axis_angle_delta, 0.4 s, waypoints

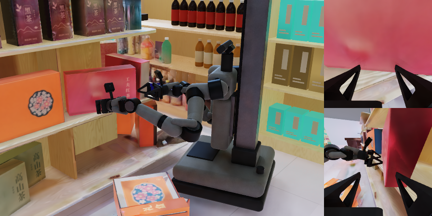R 419 177 441, 65 76 1, 76 -65 0, 89. L 558 320 402, 77 -59 -26, -61 -79 -1, 89. Base. Camera -376 1757 1002, 37 -86 -34, -92 -40 0

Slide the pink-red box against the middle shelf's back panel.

right position: -0.2 -0.1 -4.1; rotation: -0.10 -0.07 0.99 2.3; gripper: 9.0
left position: 1.3 -2.0 0.0; rotation: -0.05 0.06 1.00 4.7; gripper: 9.0
